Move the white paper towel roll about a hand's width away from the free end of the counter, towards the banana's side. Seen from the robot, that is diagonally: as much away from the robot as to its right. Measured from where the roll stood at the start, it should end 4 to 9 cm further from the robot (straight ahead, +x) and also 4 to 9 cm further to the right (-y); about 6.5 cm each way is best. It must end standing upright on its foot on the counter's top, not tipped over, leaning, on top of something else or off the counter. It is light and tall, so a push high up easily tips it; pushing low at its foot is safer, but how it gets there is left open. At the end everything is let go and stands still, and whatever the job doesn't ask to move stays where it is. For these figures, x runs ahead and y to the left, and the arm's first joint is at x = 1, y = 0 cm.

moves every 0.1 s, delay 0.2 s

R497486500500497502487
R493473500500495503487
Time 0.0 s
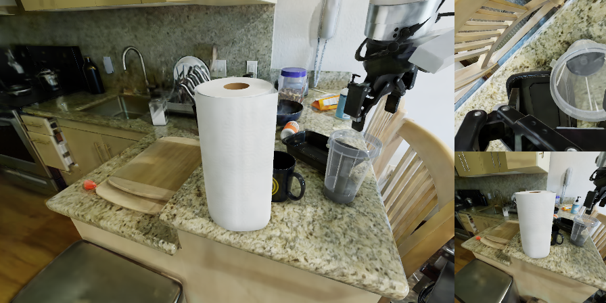C531 R577549354519597515412524460088e659469270

R483454499500491505489
R476441497500488507500
R466437494499487508500
R459439493498486508500
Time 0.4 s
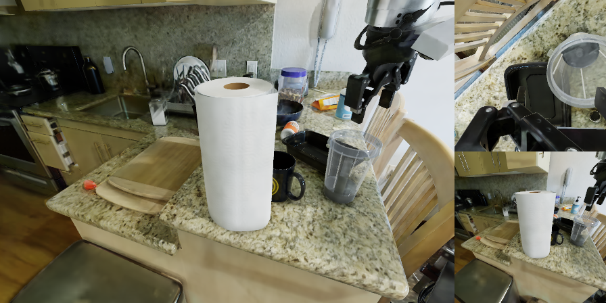C531 R574542355515597518413522456075e659469270

R450448493497486507500
R443456494497485507500
R435468496496485506500
R430475496496485506500
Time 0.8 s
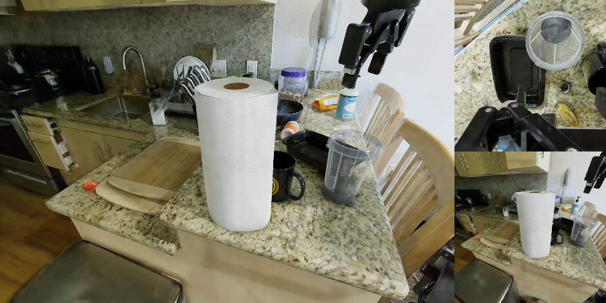C531 R562525354503598521418515445076e659469271

R425483497496485506500
R422487498497485506500
R420492499497485507500
R419495500498485508500
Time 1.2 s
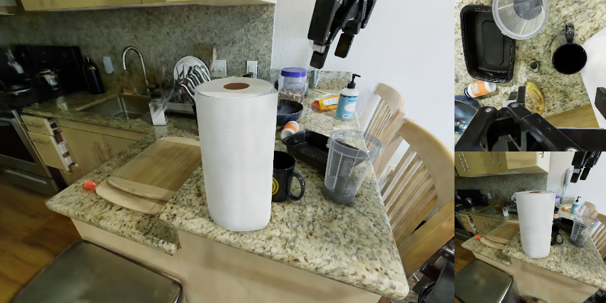C531 R544517351494598520426509434076e652468279

R427497501498487507500
R436499501498488507500
R451499502499491505500
R463498502499493504500
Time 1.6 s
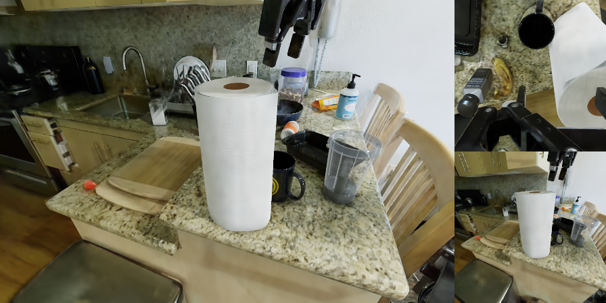C531 R523517350485597518434503425076e642469288

R477497502500495502500
R486496503500496502500
R491495503
R494496503
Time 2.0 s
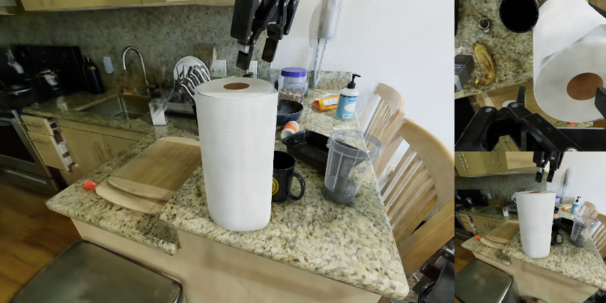C531 R513518350481597515438500421076e636471292

R495497502
R495497502
R496498502
R497499501
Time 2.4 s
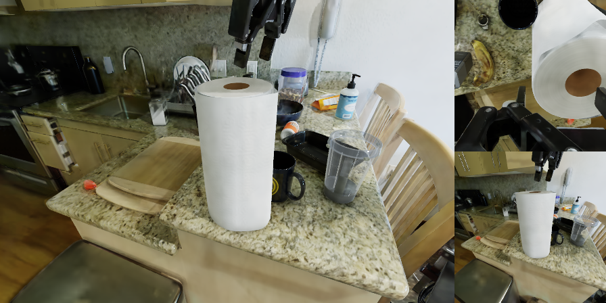C531 R513517350480597515439500420076e636471293

R498500500
hold
hold
hold
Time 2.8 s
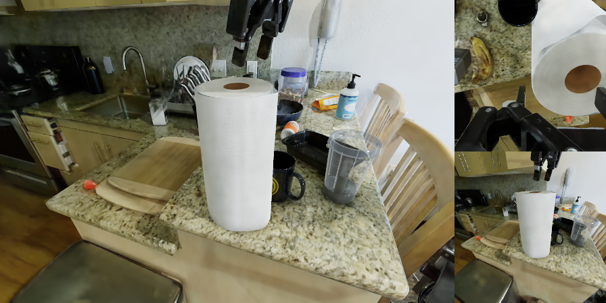C531 R512517351479597515440500420076e635471293

hold
R500503503
R500507506
R500512508
R501516508
R503522508
R505525506
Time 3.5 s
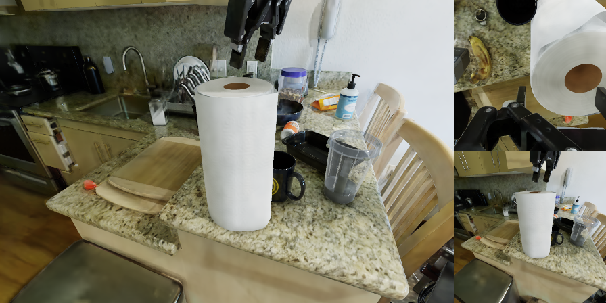C531 R510518351479597515441499420076e635471294

R506525504
R507521503
R507517503
R508514503
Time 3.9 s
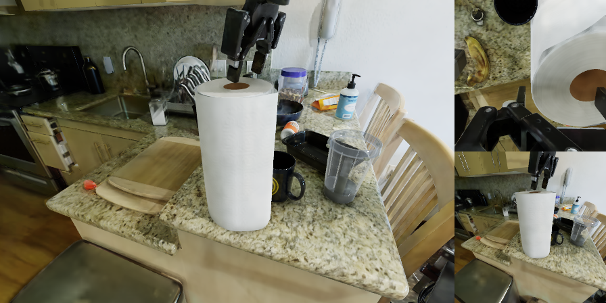C531 R509524352479597514441499419076e634472295

R508513504
R508513504
R508513504
R508512504
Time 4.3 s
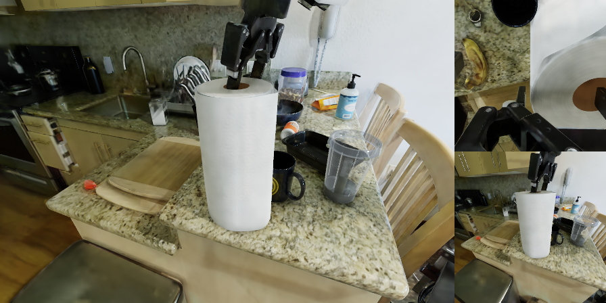C531 R509528352479597514441499419076e634472295

R508509504
R508506503
R508504503
R508503503
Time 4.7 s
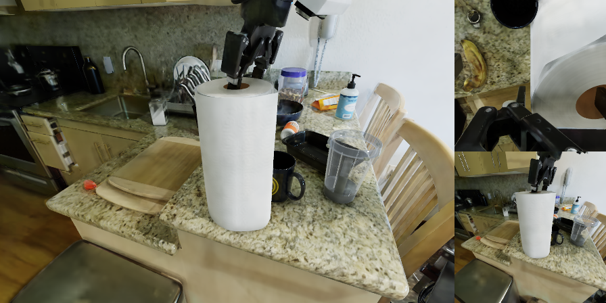C531 R509530352479597514441499419076e634472295

R508503503
R508503503
R508502503
R507501502
R505499500
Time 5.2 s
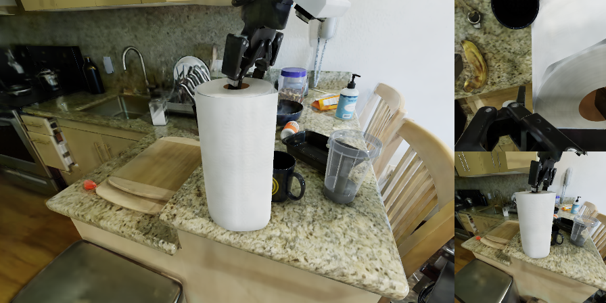C531 R509531353479597514441499419076e634472295

R504498499
R502498498
hold
hold
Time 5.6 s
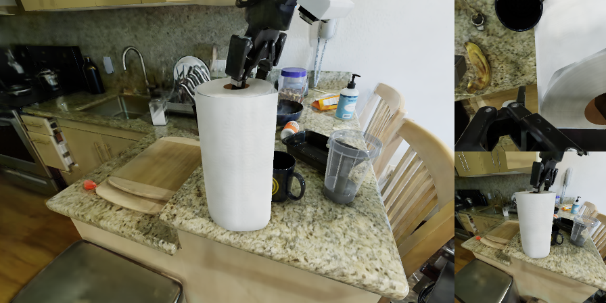C531 R511531353479597515440500420076e635471294

hold
R498501501
R498501501
R498501501
R498501501
R498501500
R498501500
R498501500500500500460
R498500500500500500460
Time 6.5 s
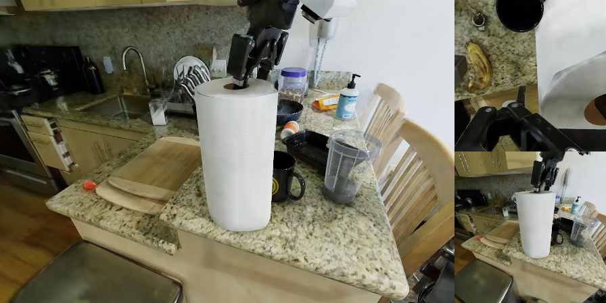C531 R511531353479597515440500420076e636471294

R498500500500500500460
R498499500500500500460
R499499500500500499460
R499499500500500499460
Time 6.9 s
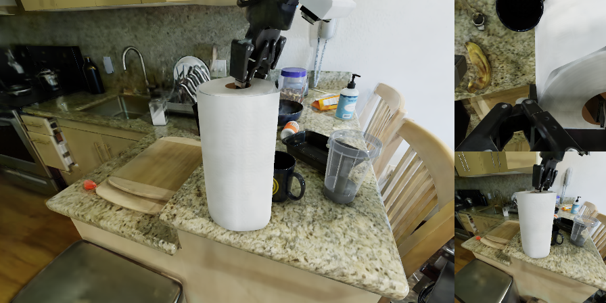C531 R511531353479597515440500420050e635471294

R500498499500500499461
R500495499500500499461
R499491500500500499461
R498487501
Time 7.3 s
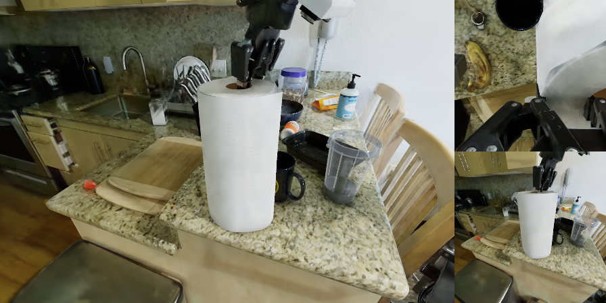C531 R511531353479596516440500420040e635471294

R499487501
R499487500
R500489500
R501491499
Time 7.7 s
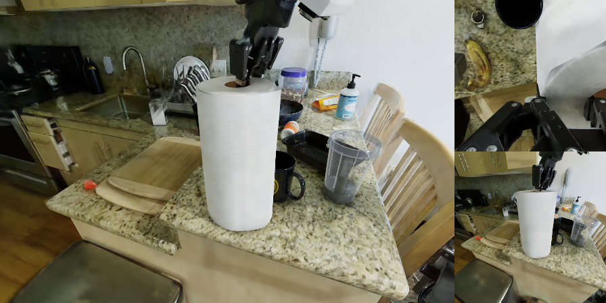C531 R510530354478596515440499420040e635471294

R501492499
R501492499
R501492499
R500494499
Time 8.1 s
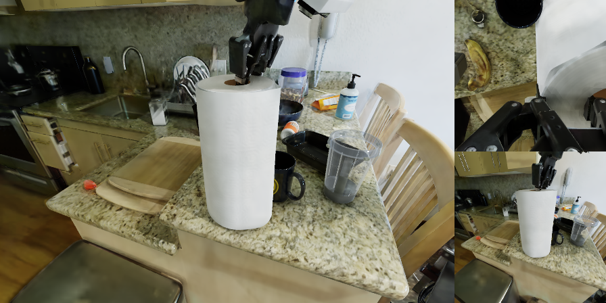C531 R510529354479597515440499420040e635471294

R500497500
hold
hold
R500502500
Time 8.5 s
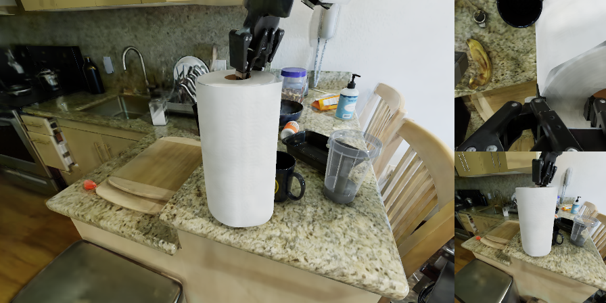C531 R511527353479597515440500420040e635471294

hold
hold
hold
R495498508
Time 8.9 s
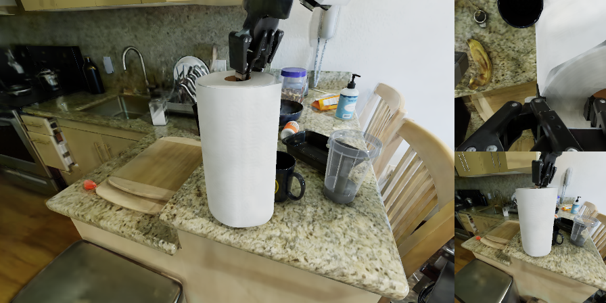C531 R510527354480597515441500420040e634472295

R490497516
R486497529
R484499538
R487500534
R493502534
R498501531
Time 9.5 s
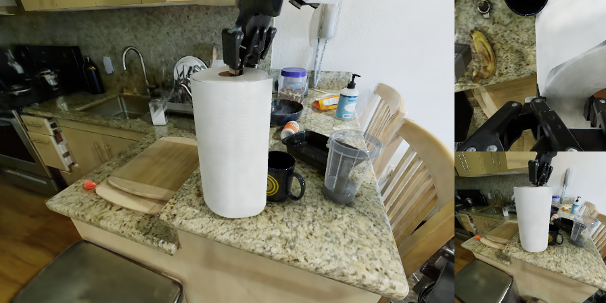C531 R507527360479596516440501420040e631473299

R502500529
R503499523
R504500519
R504502515
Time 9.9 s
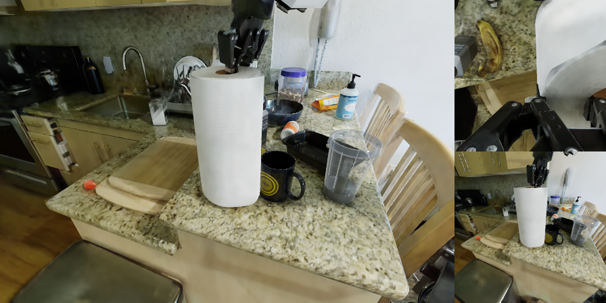C531 R506528368480597516440500420040e627476303

R505503513
R506503512
R505503512
R504504510
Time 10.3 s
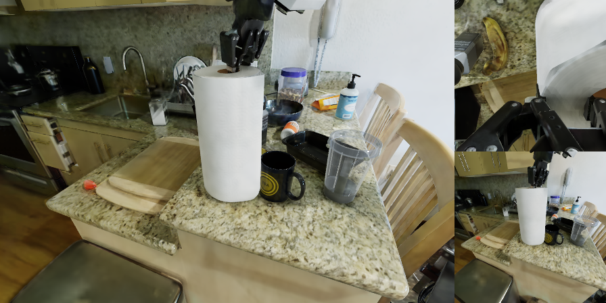C531 R507528372480597516440501420040e626476305

R503506508
R502507506
R502505505
R502503504
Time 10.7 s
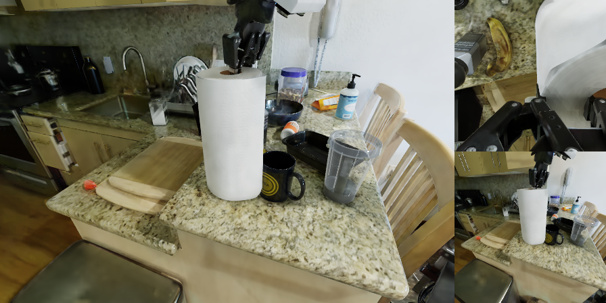C531 R508529374481597516440501420040e626477306

R502502504
R501501503
R501501503
R501501503
hold
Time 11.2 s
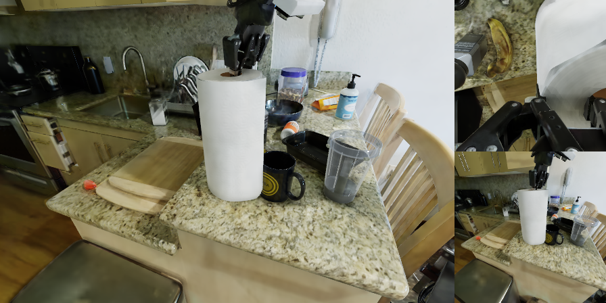C531 R508530375481597516440501420040e626477306

hold
R500501498
R500500497
R501500497
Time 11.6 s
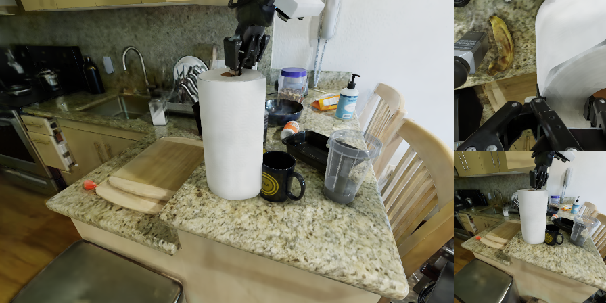C531 R508531376480597516440501420040e626477306

R501500497
R502500497
R502500498
hold
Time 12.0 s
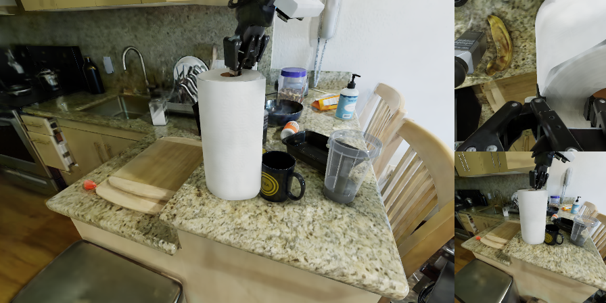C531 R508531376479597516440500420040e626477306

hold
hold
R501500501500501500540
R500500501500501500540
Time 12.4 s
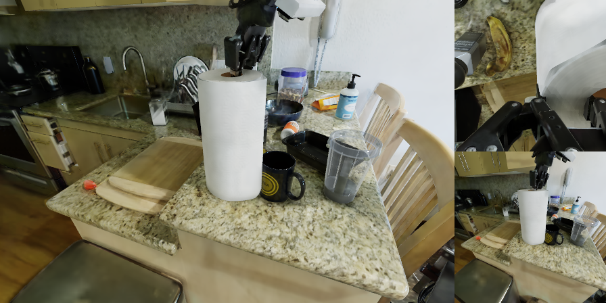C531 R508531375479597515441500420040e627476306

R500500501500501500540
R501500501500501500540
R500502501499500499533
R500502500499500499525
